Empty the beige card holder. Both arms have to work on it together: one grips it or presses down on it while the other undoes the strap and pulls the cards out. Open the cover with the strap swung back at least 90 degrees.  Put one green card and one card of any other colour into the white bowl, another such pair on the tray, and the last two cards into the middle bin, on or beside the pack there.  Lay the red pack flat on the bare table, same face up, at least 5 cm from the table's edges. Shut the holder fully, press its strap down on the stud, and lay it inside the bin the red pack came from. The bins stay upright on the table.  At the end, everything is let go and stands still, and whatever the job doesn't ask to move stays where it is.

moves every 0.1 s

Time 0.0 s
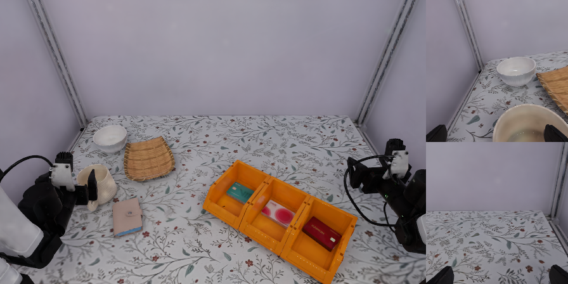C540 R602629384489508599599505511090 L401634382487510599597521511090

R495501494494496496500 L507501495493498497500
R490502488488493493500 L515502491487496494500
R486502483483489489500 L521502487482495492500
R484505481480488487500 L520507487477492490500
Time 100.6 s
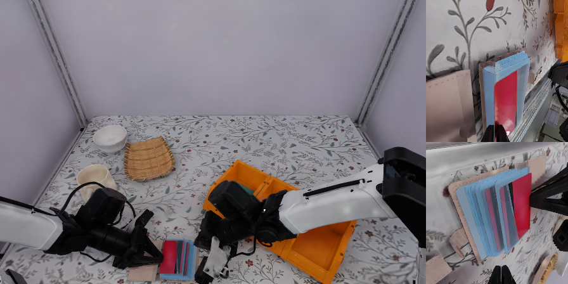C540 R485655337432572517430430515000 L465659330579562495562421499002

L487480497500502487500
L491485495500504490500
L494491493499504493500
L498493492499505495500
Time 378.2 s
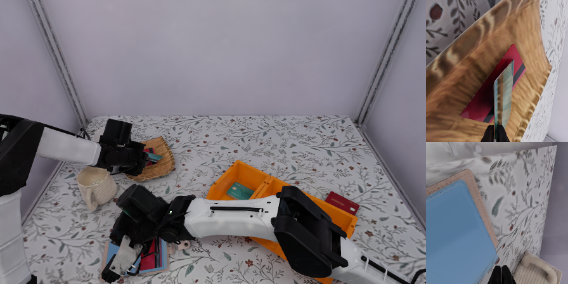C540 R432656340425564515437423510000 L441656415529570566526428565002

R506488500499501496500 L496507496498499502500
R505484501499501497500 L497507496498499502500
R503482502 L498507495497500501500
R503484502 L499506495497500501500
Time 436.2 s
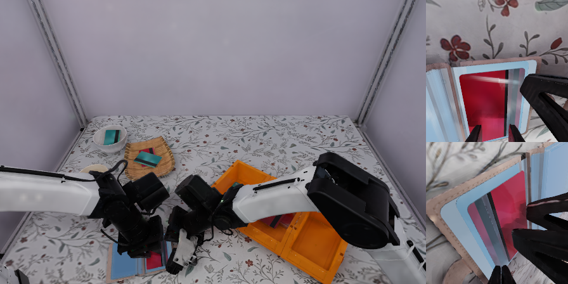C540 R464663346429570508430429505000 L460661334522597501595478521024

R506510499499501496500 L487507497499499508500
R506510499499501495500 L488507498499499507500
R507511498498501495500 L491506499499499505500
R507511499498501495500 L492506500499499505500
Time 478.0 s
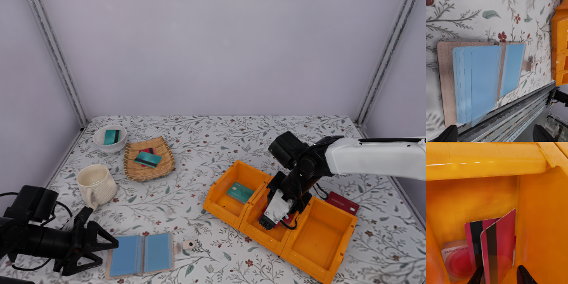C540 R539654362477596519424470558029 L436650329572568516565427518069

R506450496
R499443496504498503500
R493445494504497504500
R479464490503493505495
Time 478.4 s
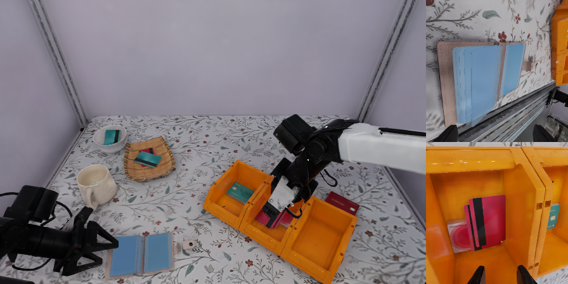C540 R539641363475594522425467558029 L436650329572568516565427518069

R466481486503490506495
R454492484503488508500
R461493488502490508500
R457496494503491509495
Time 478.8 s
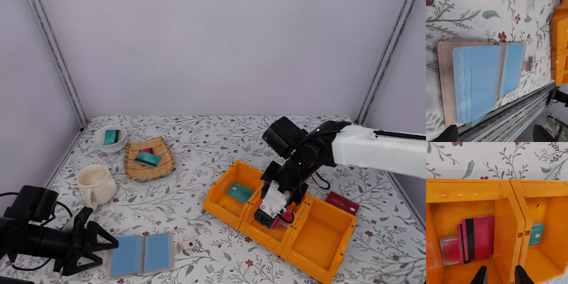C540 R530640358471594519421465550024 L436650329572568516565427518069

R454497496504492511495
R445498495505490512500
R451494495505491512500
R450494496504491512495
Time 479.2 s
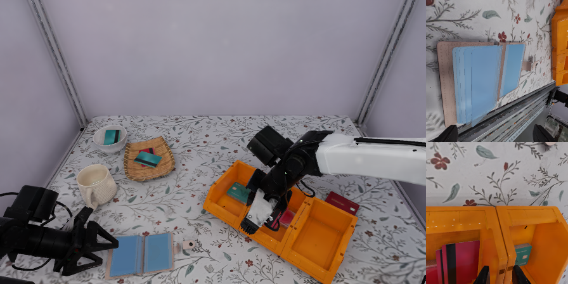C540 R520644355466592518418461542020 L436650329572568516565427518069

R448492498505492513495
R441493496505490514500
R449492495504491513500
R449492494504491513495
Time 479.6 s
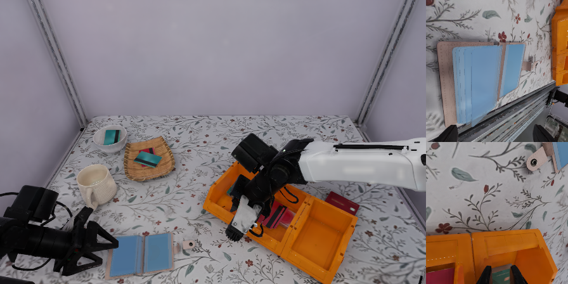C540 R509646353459590516417456535015 L436650329572568516565427518069

R447490495505491514495
R440491494505489515495
R448490493504491513500
R448490493504490513500
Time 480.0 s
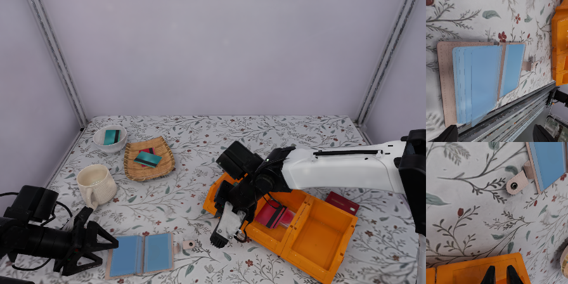C540 R498649352452587515418450528010 L436650329572568516565427518069

R447489493505490514500
R440490492505488515500
R449490491504490513500
R450490491504489513495
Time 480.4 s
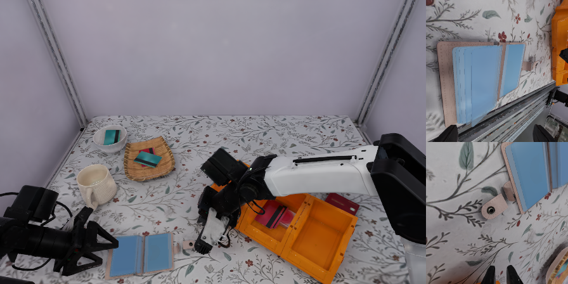C540 R487652350446583512419445522008 L436650329572568516565427518069

R452488492505489513495
R450488493505489514500
R453490491505489513500
R463488491504491511505
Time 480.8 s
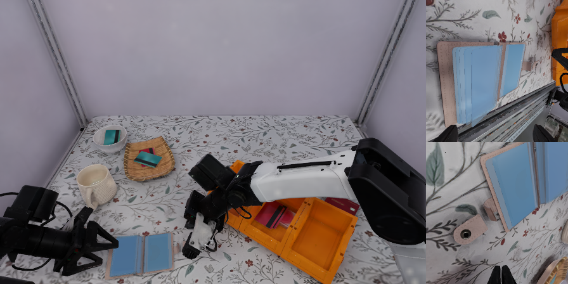C540 R478654349441580510421440515001 L436650329572568516565427518069

R470489494504492511500
R475490495504493510500
R476492496504493510496
R479495495503493509500
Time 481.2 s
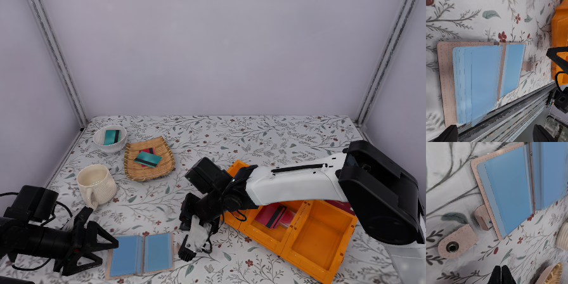C540 R474656349438578509423437512000 L436650329572568516565427518069

R480496494503493509500
R481496493503493508500
R482497493503494508500
R484498492502494507505
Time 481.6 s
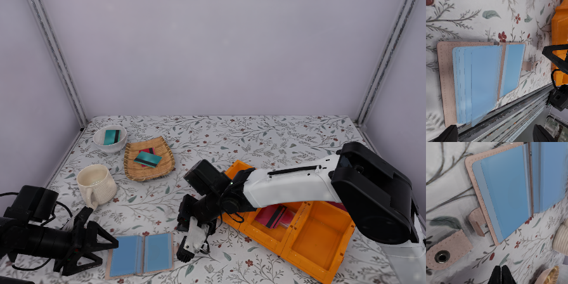C540 R472657349435576509425435509000 L436650329572568516565427518069

R486497491502494506500
R488496491501495505500
R489495491501495505500
R490494491501496505500
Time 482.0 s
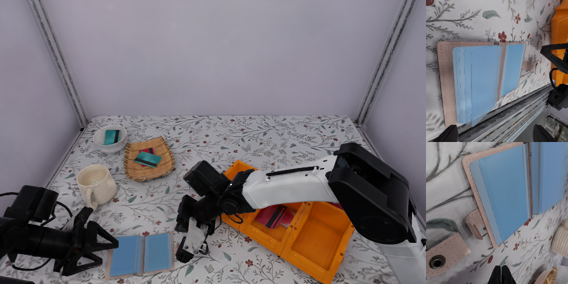C540 R471657349434575509426434508000 L436650329572568516565427518069

R490495491501496504500
R490495491501496504500
R491495492501496504500
R494496495500497503500
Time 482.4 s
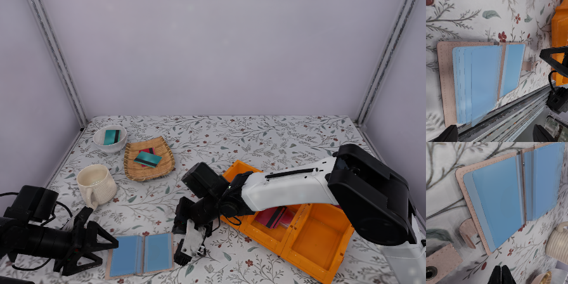C540 R469656347432573507427431506000 L436650329572568516565427518069

R497498499
hold
hold
R501501502
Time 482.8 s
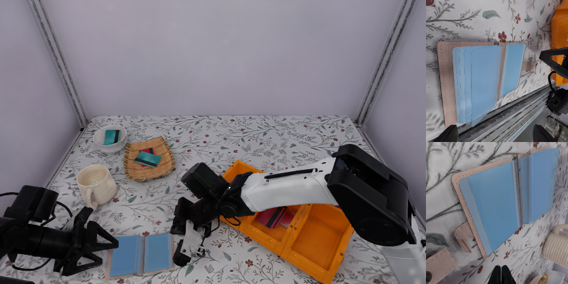C540 R469656347431572506428431505000 L436650329572568516565427518069

R501500502
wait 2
R497506500500505500490 L497506499500503500494
R493513499500509500500 L494512498500506500494
R494513500501509500500 L494511497500507500500
R495515500500509499500 L493511498501508499493
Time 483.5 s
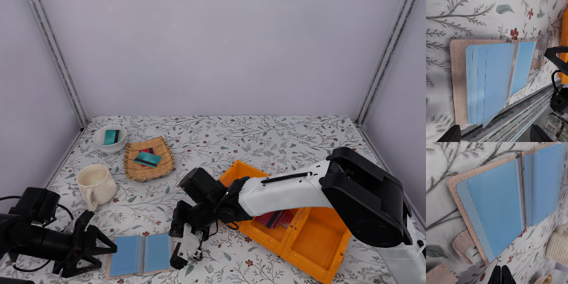C540 R467659346431572509428431507000 L434653328571569511567428518063

R496512501500508499500 L495508498504509498493
R496508505501509500500 L495508498504509498495
R497508505501507500500 L497507498503507498500
R498508504501506501500 L499505499504506498500
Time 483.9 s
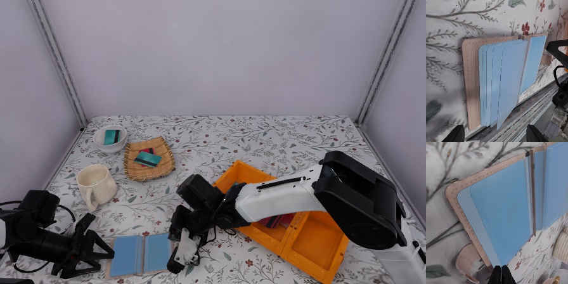C540 R466662346432573512428431510000 L432657327572570506568428515057

R500507503501504500500 L500503500504504498500
R502508503500504499500 L500504502504502498500
R503508503500503499500 L500504504504501498500
R503508503500503499500 L500503504504500498500
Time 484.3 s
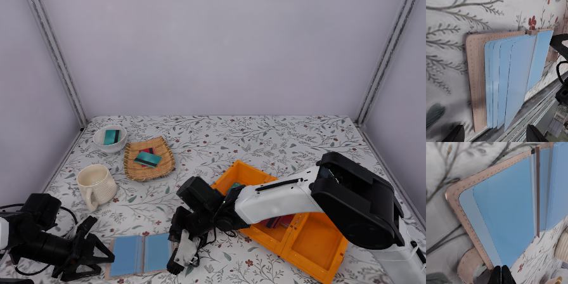C540 R466664346432572512428431510000 L432659326572570504569428512057

R503508502500503498500 L500500505504500498500
R504508502500503498500 L500498505503500498500
R505508502499503498500 L500499504502500498500
R505508502499503498500 L500498503502500498500
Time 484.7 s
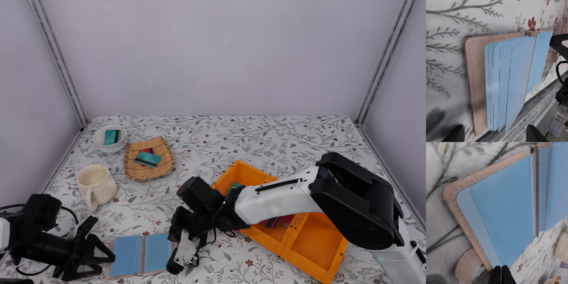C540 R466664346432572513429430510000 L433659326572569505568428511057

R505508502499503498500 L500498503503500498500
R504508501499503497500 L499498503
R504507501499503497500
R505507501499503497500
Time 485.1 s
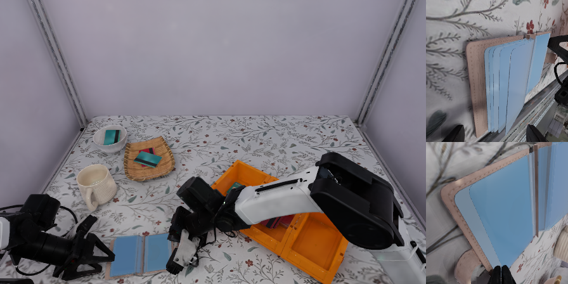C540 R466664347431572513429430511000 L432659327573568506567427510057

R504507500500502497500
R504507500500502497500
R504506500
R504506500
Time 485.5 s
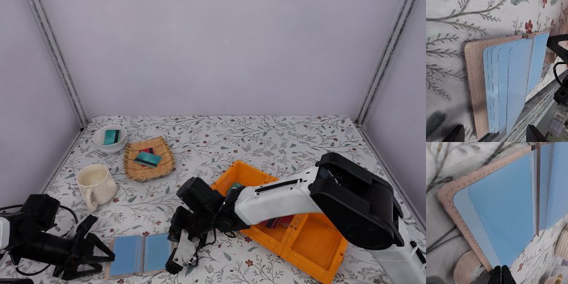C540 R466664347432572514429430512000 L432659327573568506567427510057

R504506500
R504506500
R504506500 L501501500
R504506500 L502501500
R504506500 L502502500
R504506500 L503502500
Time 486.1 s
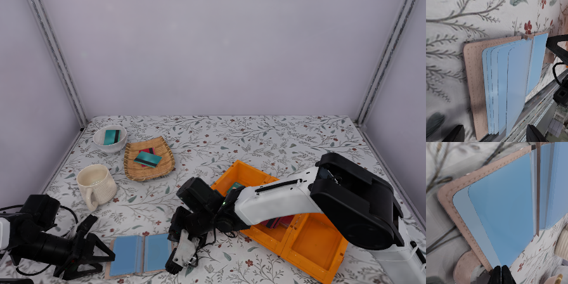C540 R466664347432572514429430512000 L433659327574567507567426509057

R504506500 L503502500
R504506500 L502502499
R504506500 L501502499
R504506500 L501502498
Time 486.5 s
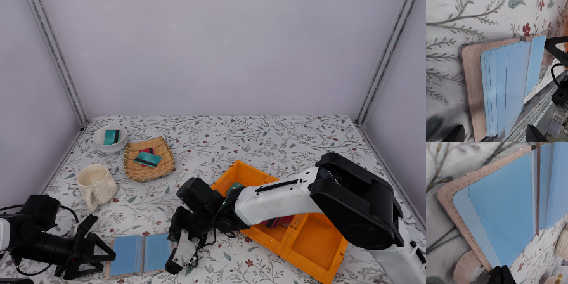C540 R466664347432572514429430512000 L433659328574567507566426510057

R504506500 L500502498
R504506500 L500502498
R504506500 L499502499
R504506500 L499502499
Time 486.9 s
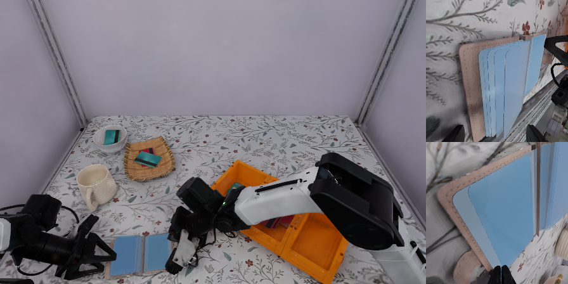C540 R466664347432572514429430512000 L433659327574567507566425510056

R504506500 L499502499
R504506500 L498502500
R504506500 L498502500
R504506500 L498502500
R504506500 L498502500
R504506500 L498502500
R504506500 L498502500
R504506499 L499502499
R504506500
R504506500
R504506500 L498502500
R504506500 L499502500
R504506500
R504506500
R504506500
R504506499 L499500500
R504506499
R504506500 L501499500
R504506500 L502500500
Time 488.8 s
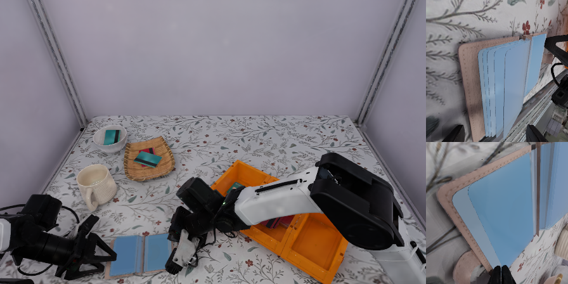C540 R466664347432572514429430512000 L433659327574567506566426510056

R504506499 L503500500
R504506499 L504500501
R504506500 L506499502
R504506500 L506499502
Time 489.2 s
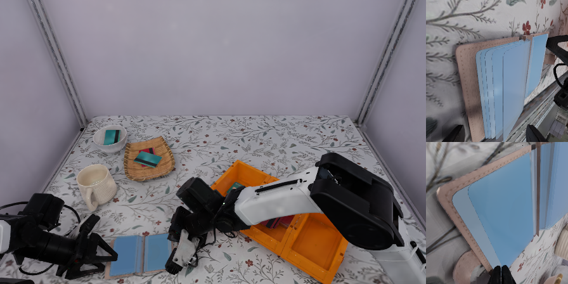C540 R466664347432572514429430512000 L434659328572569507568427509056

R504506500 L505499502
R504506499 L504499501
R504506499 L503499500
R504506499 L502498500
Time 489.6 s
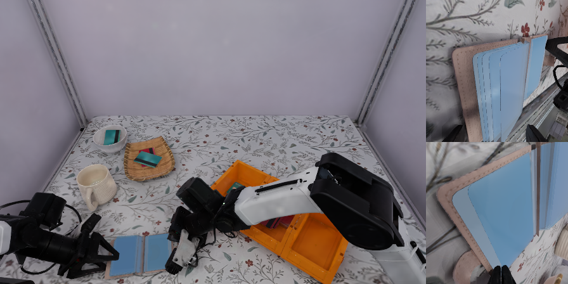C540 R466664347432572514429430512000 L435659328572569507568427509056

R504506499 L502499500
R504506499 L502499500
R504506499 L503498499
R504506500 L502499499
R504506500 L502499500
R504506499 L502499499
R504506499 L502499499
R504506499 L502499499
R504506500 L503499499
R504506499 L504498500
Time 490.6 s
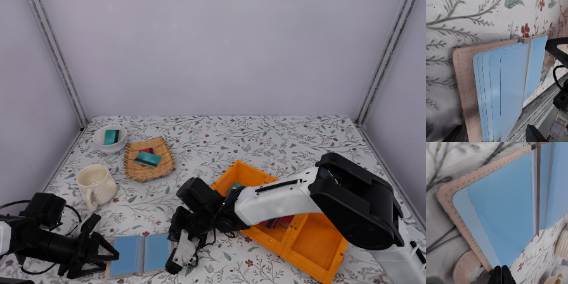C540 R466664347432572514429430512000 L435659328572569508568427509056

R504506500 L505498500
R504506500 L505498500
R504506499 L505498499
R504506499 L505498499
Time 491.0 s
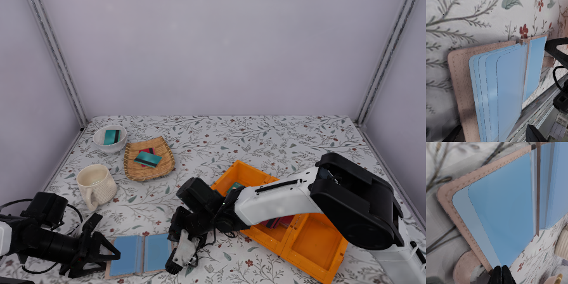C540 R466664347432572514429430512000 L435659328572569508568427509056

R504506500 L504499499
R504506500 L503499498
R504506499 L503499498
R504506499 L503498498
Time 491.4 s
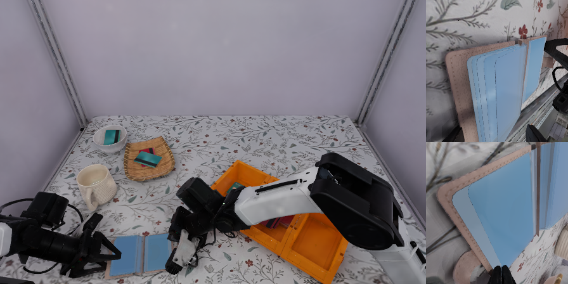C540 R466664347432572514429430512000 L436659328572569508568427509056

R504506499 L503498498
R504506500 L502498498
R504506499 L502498498
R504506499 L502498498
R504506499 L503498498
R504506500 L503498498
R504506499 L504498499
R504506500 L506498499
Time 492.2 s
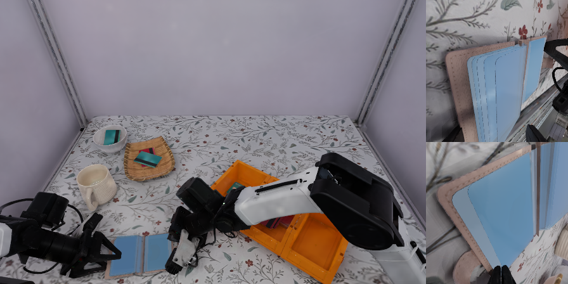C540 R466664347432572514429430512000 L436659328572569508568427509056

R504506500 L507498499
R504506499 L508498500
R504506499 L508498501
R504506499 L508498501
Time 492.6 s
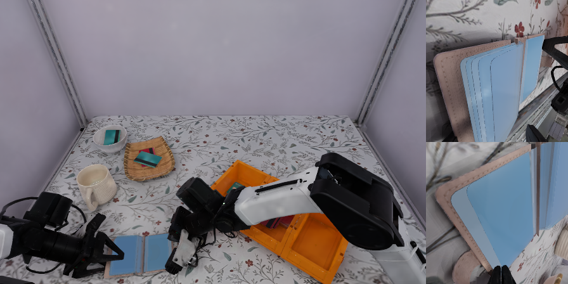C540 R466664347432572514429430512000 L438659328573568507568427509056

R504506499 L505498501
R504506499 L503498501
R504506499 L502499501
R504506499 L502499501
